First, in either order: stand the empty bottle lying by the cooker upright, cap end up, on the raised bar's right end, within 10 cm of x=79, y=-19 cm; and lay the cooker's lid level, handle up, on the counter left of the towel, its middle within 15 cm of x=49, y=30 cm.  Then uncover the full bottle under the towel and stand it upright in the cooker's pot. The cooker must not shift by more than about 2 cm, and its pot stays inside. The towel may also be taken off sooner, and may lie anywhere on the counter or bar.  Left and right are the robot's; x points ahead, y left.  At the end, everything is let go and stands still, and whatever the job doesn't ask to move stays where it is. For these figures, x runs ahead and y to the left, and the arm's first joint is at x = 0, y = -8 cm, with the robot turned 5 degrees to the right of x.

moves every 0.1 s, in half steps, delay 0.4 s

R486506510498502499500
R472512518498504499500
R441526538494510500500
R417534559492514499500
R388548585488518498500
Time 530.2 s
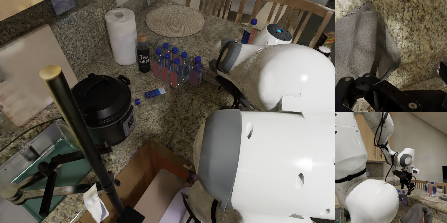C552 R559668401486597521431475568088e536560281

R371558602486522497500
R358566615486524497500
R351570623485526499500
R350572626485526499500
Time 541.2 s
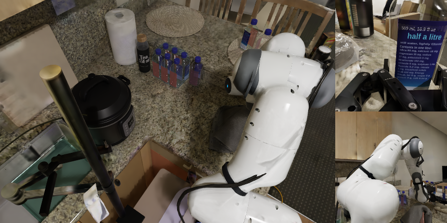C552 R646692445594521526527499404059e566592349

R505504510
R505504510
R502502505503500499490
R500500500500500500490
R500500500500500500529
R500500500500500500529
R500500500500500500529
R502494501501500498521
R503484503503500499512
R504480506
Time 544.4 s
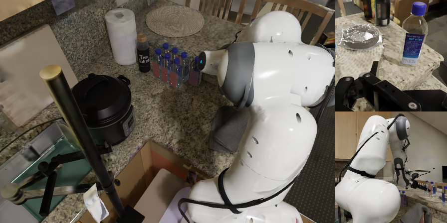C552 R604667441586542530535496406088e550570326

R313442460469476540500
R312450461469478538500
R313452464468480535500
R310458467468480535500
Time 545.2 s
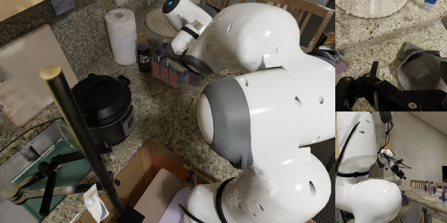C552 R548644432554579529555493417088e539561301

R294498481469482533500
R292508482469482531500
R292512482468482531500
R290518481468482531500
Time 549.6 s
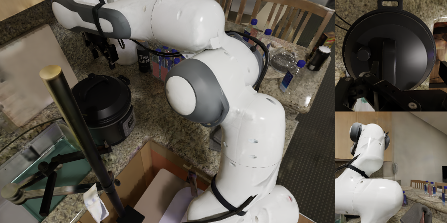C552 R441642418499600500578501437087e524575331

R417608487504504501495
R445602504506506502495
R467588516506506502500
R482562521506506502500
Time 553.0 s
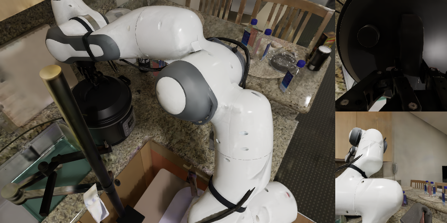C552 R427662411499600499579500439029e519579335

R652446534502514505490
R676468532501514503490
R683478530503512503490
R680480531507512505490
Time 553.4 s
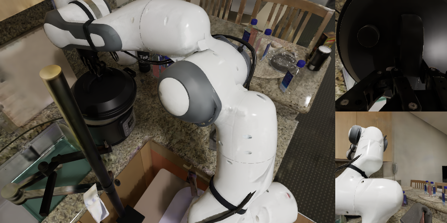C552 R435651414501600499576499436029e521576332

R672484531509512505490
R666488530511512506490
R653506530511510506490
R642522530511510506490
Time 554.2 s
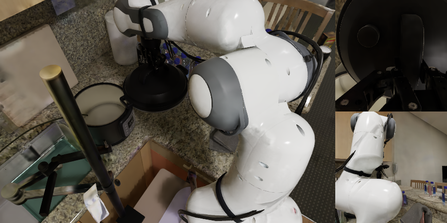C552 R489654424502600496565496424029e536566320

R529606521509500505490
R514612526509498503490
R502612529509496503490
R497610531510496502490
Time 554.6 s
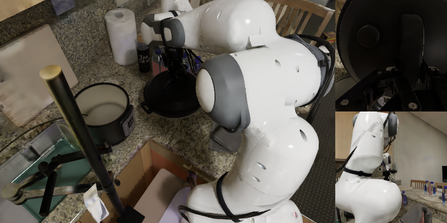C552 R508669426501600496561496421029e540566320

R493590531510498502490
R492570533511500500490
R490540535511500500490
R488516534511502500490
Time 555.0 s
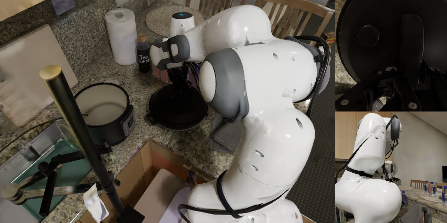C552 R512689425500600496561497421029e542569326

R486502533511502500490
R487500531509502499490
R487504529509502499490
R488506528509500499490
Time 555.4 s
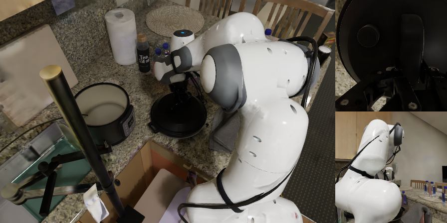C552 R513703425499600496562497421029e543573333

R489506526507500498490
R489504524507502498490
R487504523507502498490
R487504523507502498490
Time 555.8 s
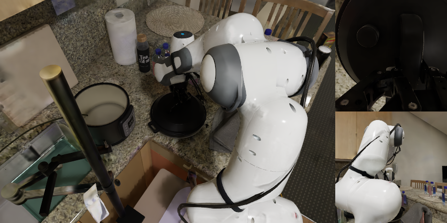C552 R512704426499600497561498421029e543574334

R487504523507502498490
R487504523506502500490
R488504521
R491504520
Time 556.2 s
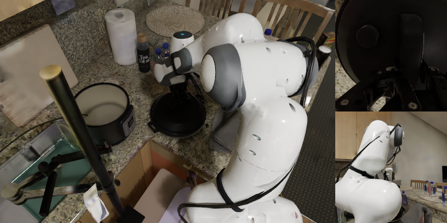C552 R512704426499600497561499421029e543574334

R491504520
R491504520
R491504518
R493504512
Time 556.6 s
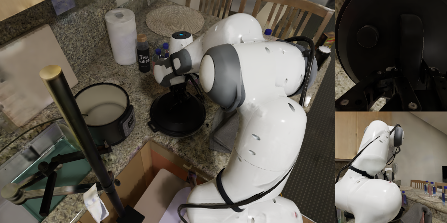C552 R512704427500600499561499421029e543574334

R495504509
R496504505
R497504503
R499504502
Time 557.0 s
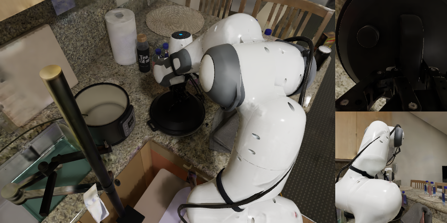C552 R511704428500600500561500420029e543574335

hold
hold
hold
R504502489498498499490
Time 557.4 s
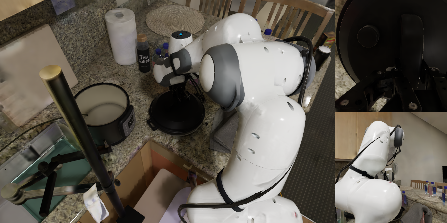C552 R511704429499600500561501420029e543575335

R509500480496498499490
R509500480496498499532
R509500480496498499532
R509500480496498499532
R509498482496498499524
R508494484496498499515
R509492486497498497506
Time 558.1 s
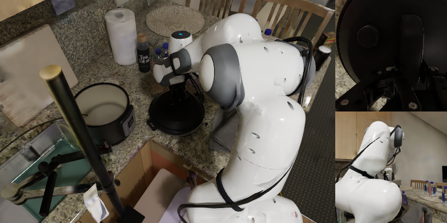C552 R511704429499600500561501420033e543575335

R509490488
R508490490
R508488490
R505490493
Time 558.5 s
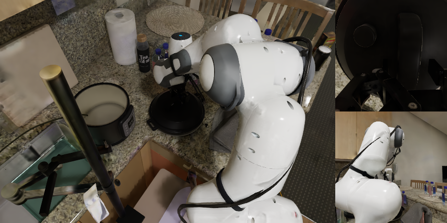C552 R511706428499600499561500420062e543575335

R502494494
R501498496
hold
R498484499
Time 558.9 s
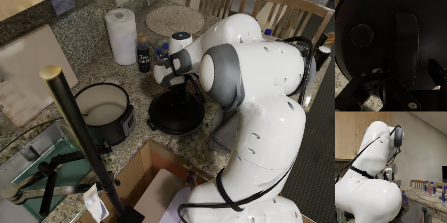C552 R512705427500600499561499421062e543574335

R497468501
R500428500501506503500
R503396499501510503500
R524366487501534504500
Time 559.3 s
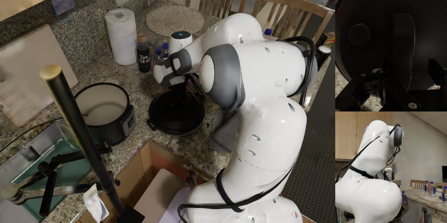C552 R512704427501600498561498421062e543573333

R546348474501554504500
R577356458501576504500
R601372445503588503500
R621404429503594503508
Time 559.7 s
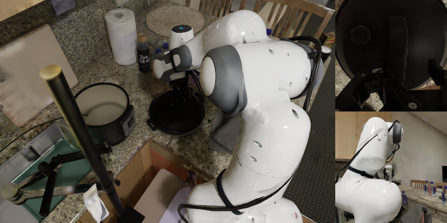C552 R514695426502600499559498420062e543570328

R633430421503598503508
R641454415503598503510
R646468415504600506500
R648482414504598506509
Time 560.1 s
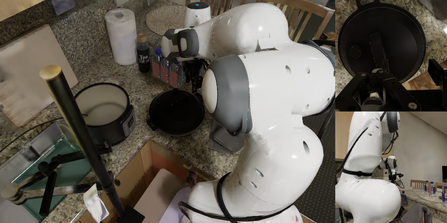C552 R527674422502600499530498405063e542564313

R650490414505598504505
R649496418505596504508
R645500423505594504505
R623502436507582505506
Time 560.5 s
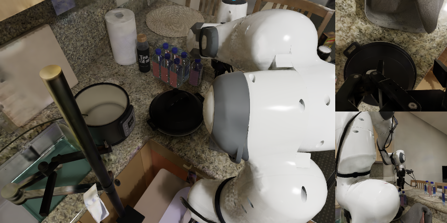C552 R552666410502600499483499401075e541560299

R606502449508572503500
R572502471508554503500
R546500489508540501500
R521500506506526500500
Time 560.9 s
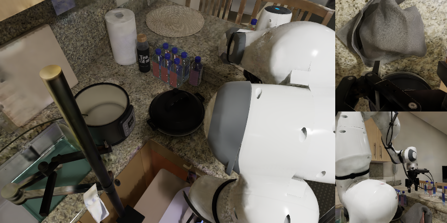C552 R577666396502600498442499419084e540559290

R508500513506516500500
R502500518506512500500
R500500517506510500500
R502498518506508500500
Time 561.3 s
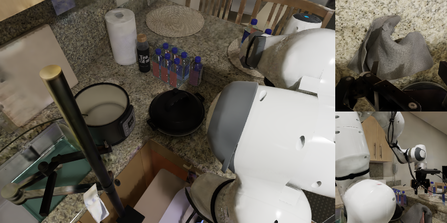C552 R590666388500600498424499435086e540559288

R501498520506508500500
R500500517506506500500
R499500515506504502500
R498502510
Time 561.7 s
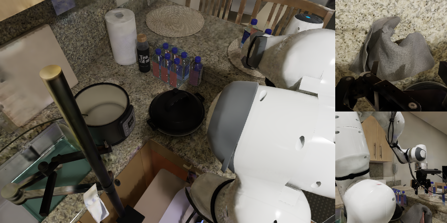C552 R590666388500600498422499438086e540559288

R498502506
R499504504
R499504502
hold
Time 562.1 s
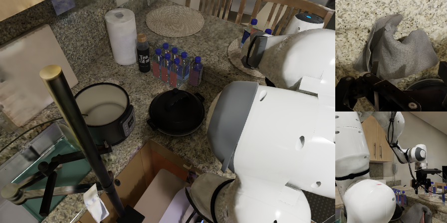C552 R591666389501600500420501440086e540559288

hold
hold
hold
hold
hold
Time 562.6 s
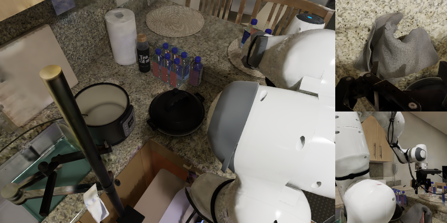C552 R590666390500600501420501440086e540559288

hold
hold
R497516503
R495532507
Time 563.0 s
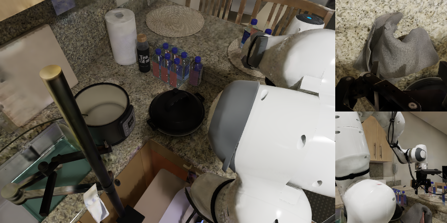C552 R590666390500600501420500440086e541559288

R490568509500502500500
R486598510
R487614506
R490616505
R493594502
R495572502
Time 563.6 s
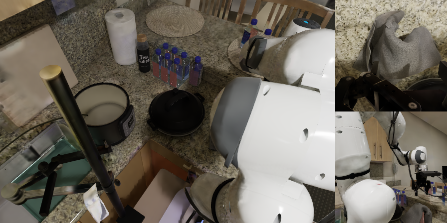C552 R590671391500600502420501440086e542559291

R495548502
R495534502
R494518500499502497460
R494510500499502497460
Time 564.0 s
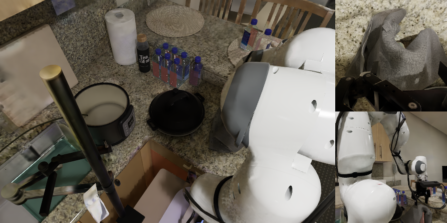C552 R589687391499600501420500440086e547560299

R494504498499502497460
R492504493497500497460
R492506493496500499460
R492506493496500499460
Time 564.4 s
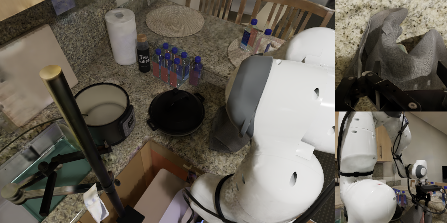C552 R589693392499600502420500440078e549561302

R492506493496500499460
R492506493
R492506493
R492506493
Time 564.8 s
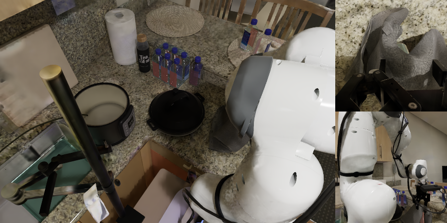C552 R589692393499600502420501440068e549561302

R492506493
R492506493
R492506493
R492506493
R492506493
R492506493
R492508493
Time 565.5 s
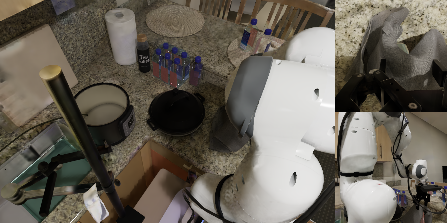C552 R589692393499600502420501440068e549561302

R492508493
R492508493
R492490493
R492474493
R492446493
R491422490496500499460
R491386490496502499460
R493352491496502499460
R493326491496502499460
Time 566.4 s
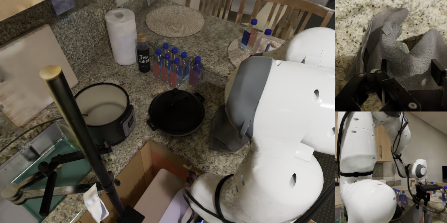C552 R589691393500600503420501440064e548561301

R493316489
R494314487
R495316485
R497330478496496501490
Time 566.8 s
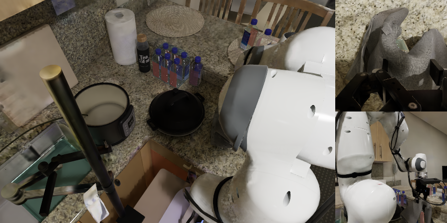C552 R589678393500600502420501440062e545560295

R501340475496490501490
R505380462496474501490
R509414452496462499490
R514450437496448499490
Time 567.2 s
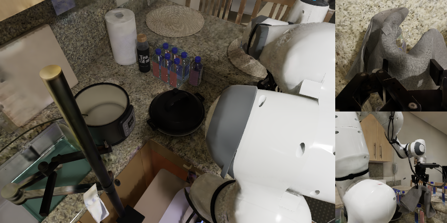C552 R589653393500600502420502440062e539559286

R516470427494438498490
R521484414494426498490
R521492401495418496490
R521498395496412494490
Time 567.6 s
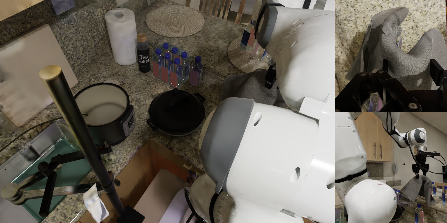C552 R589636390500600503428502431061e537560281

R519500390496410494490
R516498391498410495490
R515498395498412495490
R511498404498422495490
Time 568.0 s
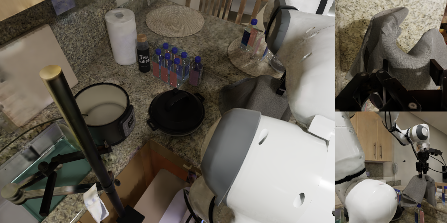C552 R593635382498600503457501410061e537561275

R509496416498432495490
R503496433497450497490
R500494447497464497490
R500492460497478497490
